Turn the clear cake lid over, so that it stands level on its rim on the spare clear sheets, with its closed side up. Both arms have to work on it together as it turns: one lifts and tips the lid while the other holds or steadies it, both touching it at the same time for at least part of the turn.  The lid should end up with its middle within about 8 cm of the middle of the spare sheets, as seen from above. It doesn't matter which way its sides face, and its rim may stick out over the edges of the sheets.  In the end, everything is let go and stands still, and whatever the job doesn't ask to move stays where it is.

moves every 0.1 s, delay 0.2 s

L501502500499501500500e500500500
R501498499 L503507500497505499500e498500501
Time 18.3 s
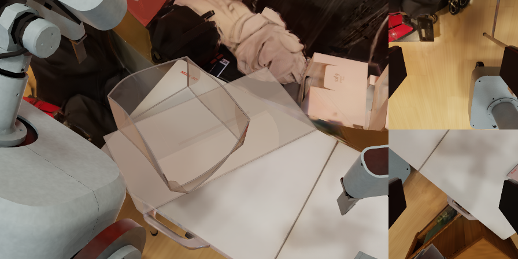C560 R574674314497600499599503513088e584667268 L412714438500600498584499445088e372693387

R501498499 L507513499495510498500e496499503
L510518497493514497500e495499504
L513522495490518494500e495498505
L516525493488521492500e494497507
L519527490487522489500e493496509
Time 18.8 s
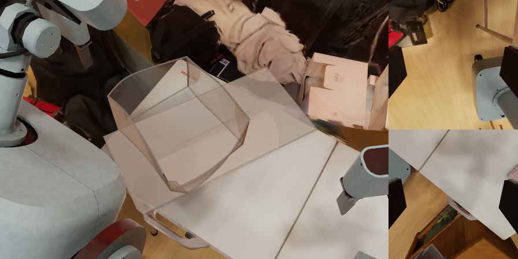C560 R574674314497600499599503513088e584667268 L417720436504599489571489430088e371692388

L520526487486521486500e492496509
L520525486485521483500e492495510
L521521485485519480500e492495510
L522516485485516477500e492495510
L523511487486513475500e492495510
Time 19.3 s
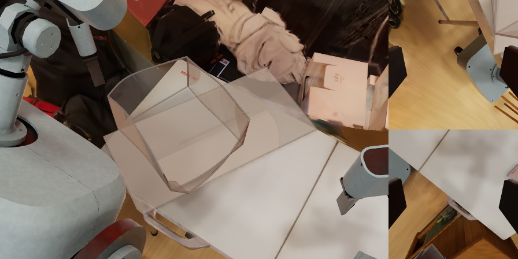C560 R574674314497600499599503513088e584667268 L431734428522587456522451416088e368689394

L522505491488509474500e491495509
L521500496490505473500e491495508
L521495501492501473500e491495508
L518493507494498475500e491496507
L516491511496495477500e492496506
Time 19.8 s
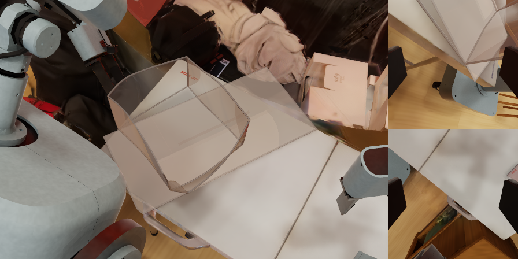C560 R574674314497600499599503513088e584667268 L445735424551556434477435427088e364686399

L513491515497493480500e493496505
L509492516498493483500e494496505
L506495516499493487500e495497505
L503496512499495491500e496498503
L500499507499497495500e498499502
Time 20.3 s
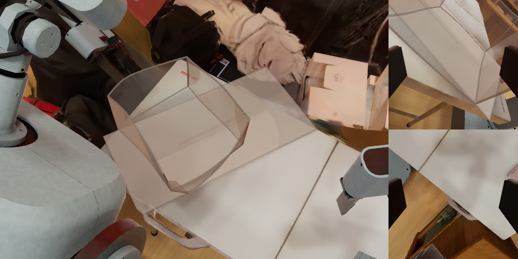C560 R574674314497600499599503513088e584667268 L453729431574529439462444427088e362684402

L499501504e498500500
L498502501
L498502500
L498502500
L498502501
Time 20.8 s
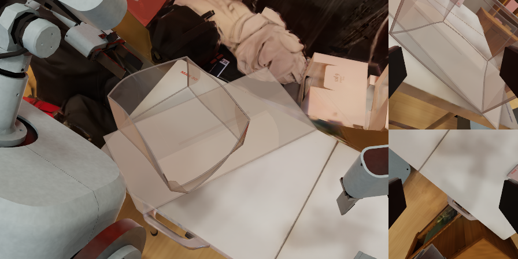C560 R574674314497600499599503513088e584668268 L453729433576525441461445426088e361683403

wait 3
R498503502500499501500e499502499
R491511509502495505500e494508497
R481521517504491509500e487516495
R471530523506488513500e481524492
R462537528509485517500e474529488
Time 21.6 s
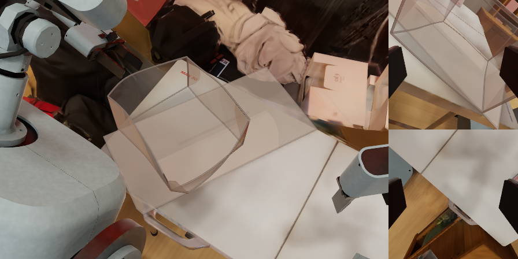C560 R570679318491600502598509520088e580672266 L453729434576525441461445426088e361683403

R455542531512485520500e469533484
R449544532514486521500e463535480
R446543531516487522500e458535478
R446542530517490522500e454534474
R448542529519495521500e451531470
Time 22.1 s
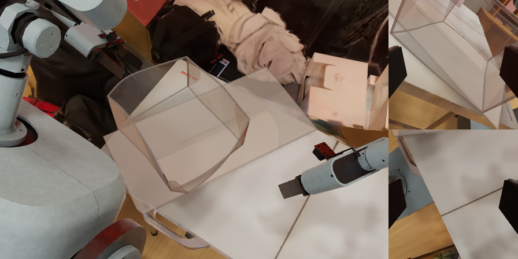C560 R548698335458589517582530549088e566686259 L453729434576525441461445426088e361683403

R454540527519500519500e449528467
R461540522518504516500e448523467
R469539518517507513500e449518466
R477539512514509510500e453512469
R483539507511510508500e457508471
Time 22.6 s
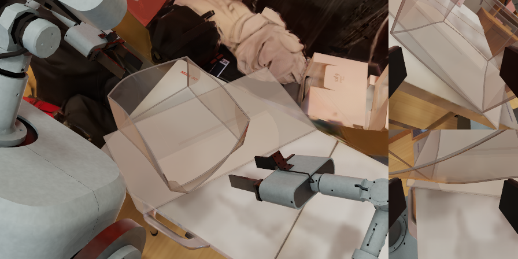C560 R523721352431555547570532564088e538701242 L453729434576525441461445426088e361683403

R488537501507510505500e462505475
R493530499505509503500e469502480
R495524498504507502500e477501484
R497515498502505501500e487500490
R499505499e495500496
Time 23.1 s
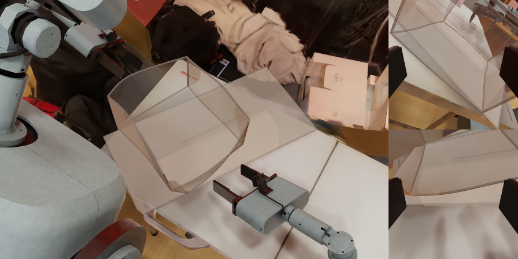C560 R518738354437541566578528556088e520704230 L453729434576525441461445426088e361683403

hold
hold
hold
hold
R497502503503499499500 L505503497506501496460
R495504506507498498500 L509505493512503492460
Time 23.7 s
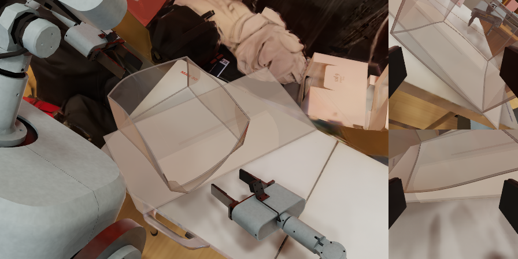C560 R517740353438541567579529554088e517704228 L453729434576525441461445426088e361684403

R495505507509498498500 L509506491513504491460
R495505507508499498500 L509506492513504490460
R497503504504500499500 L505504495508502494462
R497502504504499499500 L505503496506502496479
R497503506506499498500 L506504495509503494500
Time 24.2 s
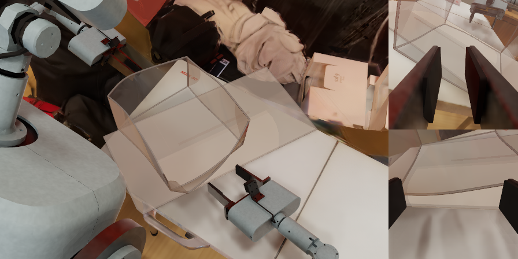C560 R515742357438534571578518560088e515704230 L457731431578526443450469419001e362686400

R497503505505499499500 L506504495508502494500e496502498
R496503504505499499500 L506504495508502494500e496502498
R497503504505499498500 L505504494508503494500
R497502504504500499500 L505504495507502495500
R498502503504500499500 L504503497505501496500
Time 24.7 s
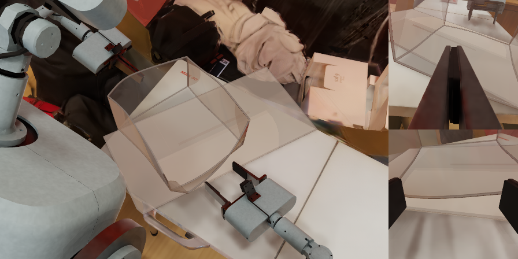C560 R513743359437529572577509563088e514704231 L460733429578526443444488418000e362687399

R498502503504499499500 L503502497505501496500
R498502503e505500500 L504502497505502496500
R498502503503500500500e505500499 L504502496505502497500
R498502502503499499500 L503501497505501497500
R499501502502499499500 L502502497504501497500
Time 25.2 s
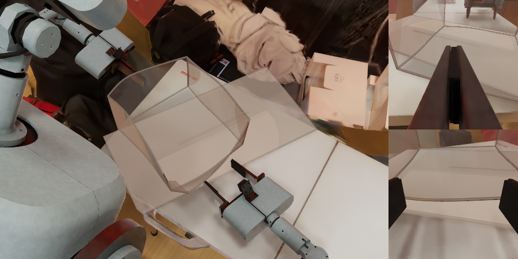C560 R512744361438525574577504563088e513704232 L462735427578526444441500419000e362688398

R499501502502500499500 L502502498503501498500
R499501501 L502501498e496499502
R499501501 L502501498e496499502
R498501502 L501501497
R498500502 L501500498
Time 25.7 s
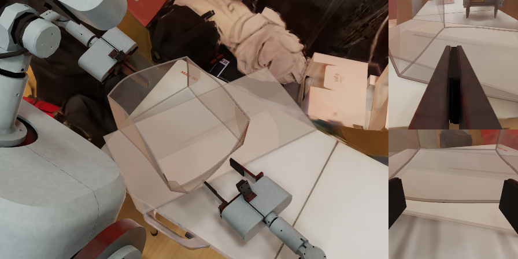C560 R512745361438524574577501564088e514704233 L464735425578526444440506420000e362688397

R499500502 L501501498
R499500502 L502501498
R499500502e505500499 L502500498
R498501502e506500498 L501500498
R498501501 L501501498
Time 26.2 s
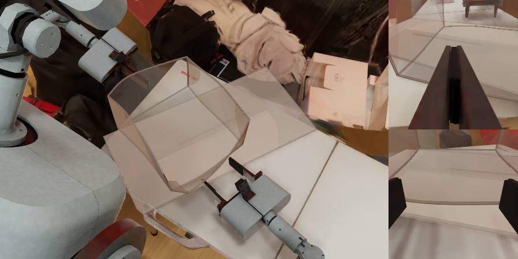C560 R511745363438524575577501564088e514704233 L464735425579526444441507420000e362688397

R499501501 L501501498
R499501502 L501500498
R498500502 L502500498
R498500502 L502501498
hold
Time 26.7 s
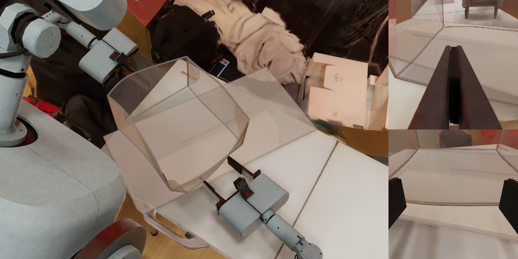C560 R510745363438524575577501564088e515704233 L465735424579526444441507420000e362689396

hold
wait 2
R499495500 L500495498
R499489501 L501490498
R499481501 L501482498
R500474501 L500474499
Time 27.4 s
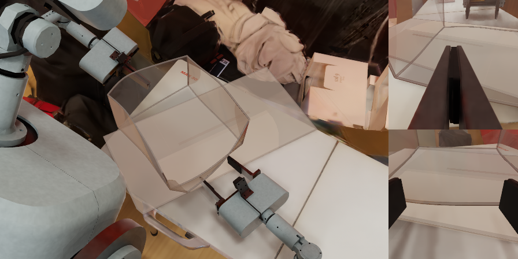C560 R511744364438525575577501564088e514704233 L465734424579527445441507419000e361689395

R499484500 L500485499
R499496500 L500497499
hold
hold
hold
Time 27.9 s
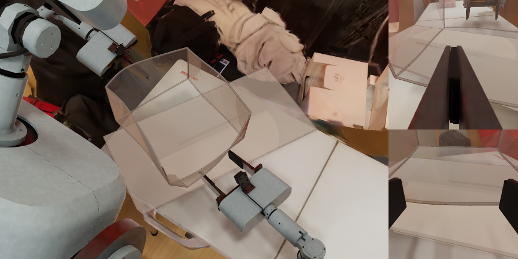C560 R511738364438525575577501564088e515704232 L465727425579527445441507419000e359690394

R499490500499499503500 L501491498497499501500
R499481500497499506500 L501482498494498504500
R500479501494499510500 L502481499489496507500
R499479500491499514500 L502483499486495509500
R500480501491499515500 L502485499485495509500
R501481501491499515500 L503486499485495509500
R503482501490500514500 L504487499485495510500
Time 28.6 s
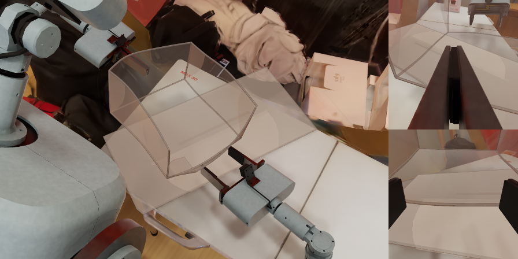C560 R510728364432520571573526563088e518704233 L466718425580526446450480416000e358691393

R503483501490500514500 L505489499485495510500
R503484501491500515500 L505490499485494509500
R503485501490500515500 L505491499485494509500
R504487502490500514500 L505493499485495509500
R505488502490500514500 L506494499485495509500
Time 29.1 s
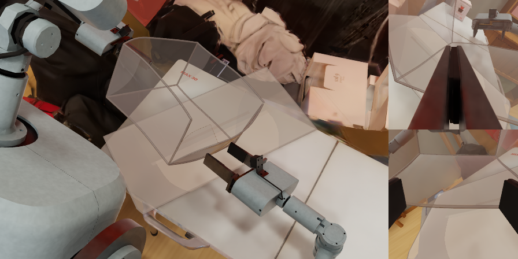C560 R511719364427513568561557555088e522704237 L468712425582525448466447422000e358691393

R505489502489500514500 L506495499484495509500
R505489502489500514500 L506496498485495509500
R506491502489501514500 L507497498485495509500
R507492503489501513500 L506499498484495508500e498499502
R507493503489501513500 L506500498484495508500e498499503
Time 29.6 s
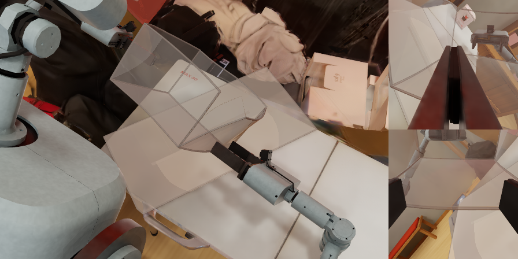C560 R514713364425506566542582540088e525704240 L471709426583524450486421440000e358691392

R507495503489501514500 L505501498484496509500
R506496503488501514500 L505502499484496509500
R506496503488501513500 L506503499484495509500
R507496503488501512500 L506502499484495509500
R507496503488501512500 L505502498484495508500
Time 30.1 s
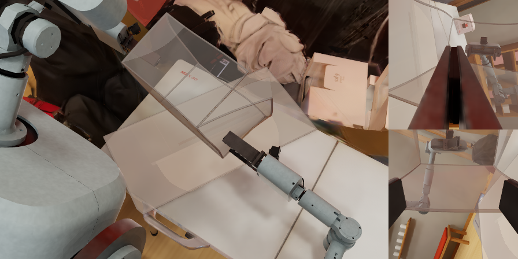C560 R519710366426501567519597518088e527703241 L474710426584523451506406466000e358691393

R507496503488501513500 L505502498484495508500
R508496504488501513500 L505503497484496509500
R508496504487501512500 L504502497484496508500
R507497504487501512500 L504502497484495508500
R507497504488501512500 L504502497484495508500
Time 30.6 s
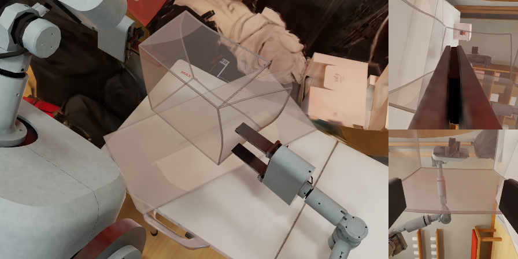C560 R523708368428500569494600494088e530703242 L476712426585522452524403498000e359691392

R507497504487501511500 L504502497484496508500
R507496504486501511500 L503502497484496508500
R506496504487500511500 L503501497484496508500
R506497504487500511500 L503502496484496508500
R506498504486501511500 L502502496484495508500
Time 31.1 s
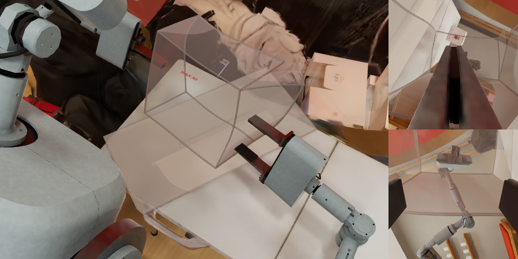C560 R527706370429501570471591470088e533702243 L478713425586522454538413530000e359692391

R505497504486501511500 L501501495484496508500
R505497504486500510500 L501501495484496507500
R504499504486500510500 L501502495484496507500
R504500504486501510500 L499503494484496508500
R503502504486500510500 L499504495484496508500
